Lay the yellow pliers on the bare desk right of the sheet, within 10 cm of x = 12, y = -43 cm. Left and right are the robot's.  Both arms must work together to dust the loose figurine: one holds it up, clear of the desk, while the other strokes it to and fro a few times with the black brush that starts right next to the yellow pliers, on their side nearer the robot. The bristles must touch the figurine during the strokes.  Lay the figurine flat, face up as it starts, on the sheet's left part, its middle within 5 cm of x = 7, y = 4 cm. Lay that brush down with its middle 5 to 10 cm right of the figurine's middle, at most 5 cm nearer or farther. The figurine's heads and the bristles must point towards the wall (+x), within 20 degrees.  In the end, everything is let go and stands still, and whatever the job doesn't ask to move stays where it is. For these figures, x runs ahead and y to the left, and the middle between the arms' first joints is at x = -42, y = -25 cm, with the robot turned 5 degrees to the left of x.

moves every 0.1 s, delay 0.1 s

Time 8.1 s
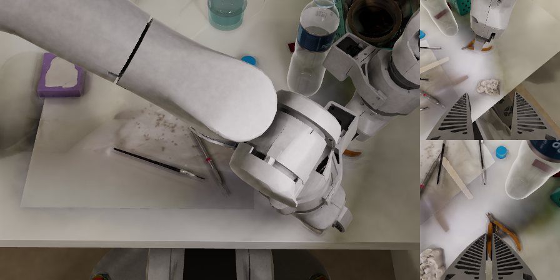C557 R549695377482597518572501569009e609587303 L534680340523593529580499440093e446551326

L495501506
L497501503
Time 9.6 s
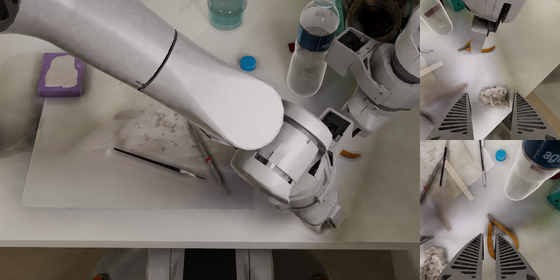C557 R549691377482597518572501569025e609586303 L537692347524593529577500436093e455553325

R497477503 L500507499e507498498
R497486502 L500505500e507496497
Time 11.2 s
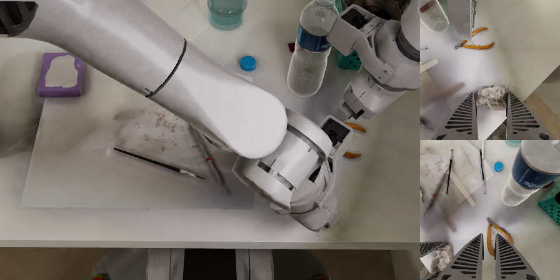C557 R548683379482597518572501569025e609580304 L537695347524593529576500435067e458554325

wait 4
L500497500
L500495500
L499482496
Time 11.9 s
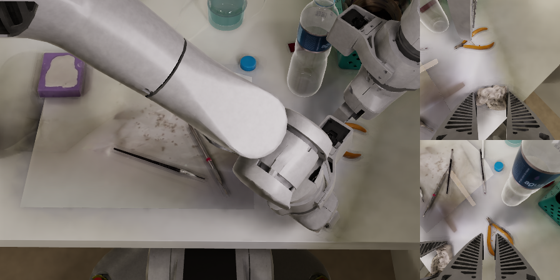C557 R548683379482597518572501569025e609580304 L537695347524593529576500435067e458553325

L498471493e495474493
L497470493e495473492
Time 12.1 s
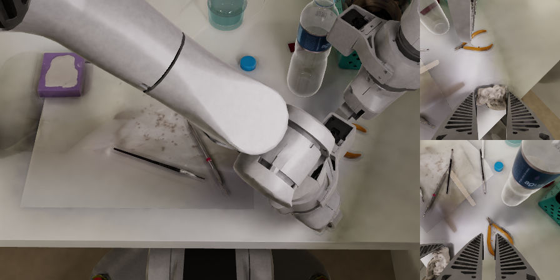C557 R548683379482597518572501569025e609580304 L537691345524593528576500435067e457550324

Re500493501 L499473494
Re500493501 L499484498
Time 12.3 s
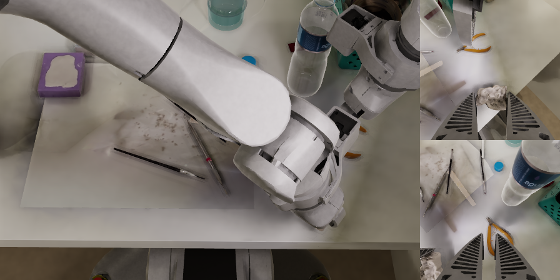C557 R548684378482597518572501569025e609580304 L537686343524593528576500435067e456546323

R498495505 L499494501
R499499502 L498498501
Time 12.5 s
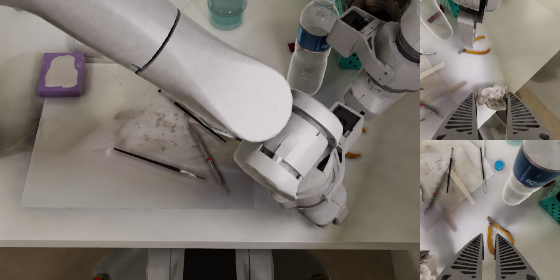C557 R548683378482597518572501569025e609579304 L537683343524593528576500435067e455544322

hold
hold
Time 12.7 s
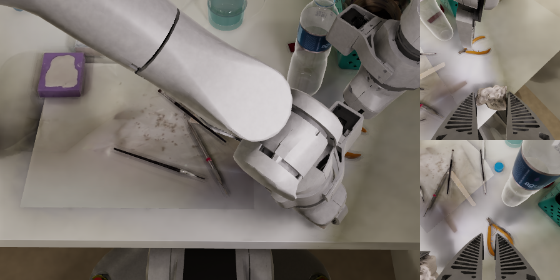C557 R548683379482597518572501569025e609579304 L537683343524593528576500435067e455544322

hold
hold
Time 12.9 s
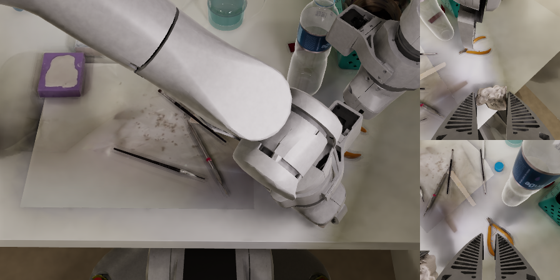C557 R548683379482597518572501569025e609579304 L536683343524593529576500435067e455544322

hold
hold
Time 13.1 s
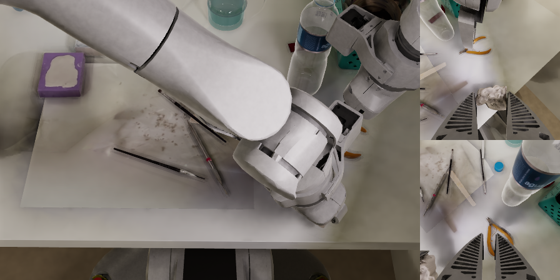C557 R548683379482597518572501569025e609578304 L536683343524593529576500435067e455544322

L491500502500503500490
L482500504499506501490
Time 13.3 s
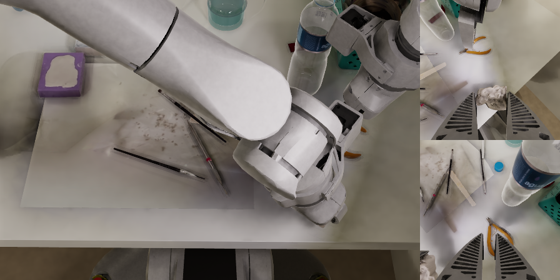C557 R548683379482597518572501569025e609578304 L536683343524593528576500435067e454543322

L462500510499512502490
L448498515499517502490
